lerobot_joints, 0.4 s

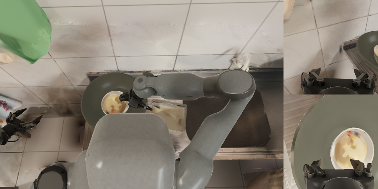R joints 55 57 -95 116 16 -6 -49, 383 0 248, 10 25 -96, 34 90 27, 81. L joints 134 -48 -112 -124 -51 35 49, 298 446 372, 75 -30 -59, -39 -92 -2, 89. Camera -14 -49 1293, 40 -2 -92, -2 -100 2
{"right_j1.pos": 54.9, "right_j2.pos": 57.1, "right_j3.pos": -95.3, "right_j4.pos": 115.9, "right_j5.pos": 15.7, "right_j6.pos": -5.6, "right_j7.pos": -48.7, "right_grip.pos": 90, "left_j1.pos": 134.0, "left_j2.pos": -48.2, "left_j3.pos": -112.2, "left_j4.pos": -123.5, "left_j5.pos": -50.8, "left_j6.pos": 34.6, "left_j7.pos": 48.7, "left_grip.pos": 100}

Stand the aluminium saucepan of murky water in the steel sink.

{"right_j1.pos": 51.8, "right_j2.pos": 58.8, "right_j3.pos": -96.8, "right_j4.pos": 115.8, "right_j5.pos": 13.6, "right_j6.pos": -7.7, "right_j7.pos": -46.0, "right_grip.pos": 45, "left_j1.pos": 134.0, "left_j2.pos": -48.2, "left_j3.pos": -112.2, "left_j4.pos": -123.5, "left_j5.pos": -50.8, "left_j6.pos": 34.6, "left_j7.pos": 48.7, "left_grip.pos": 100}
